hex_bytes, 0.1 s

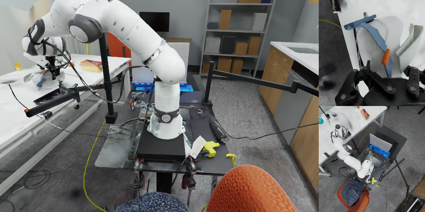R -685 398 1097, -35 91 22, -87 -40 30, 79. Camera 563, 0 48 88, 100 -1 0

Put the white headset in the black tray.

8107E78528097F48178EE
